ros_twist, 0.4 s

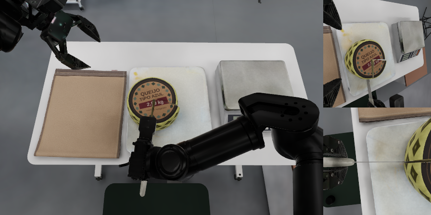R 260 38 76, 7 0 -100, -9 -100 -1, 16. L 562 189 300, -12 -63 -76, -98 18 0, 94. Camera 170 -9 866, 37 0 -93, 2 -100 1

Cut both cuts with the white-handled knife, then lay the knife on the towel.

right_twist: {linear: {x: 0.000, y: 0.000, z: -0.014}, angular: {x: 0.00, y: 0.00, z: 0.00}}
right_gripper: {position: 0.000}
left_twist: {linear: {x: 0.000, y: 0.000, z: 0.000}, angular: {x: 0.00, y: 0.00, z: 0.00}}
left_gripper: {position: 0.095}
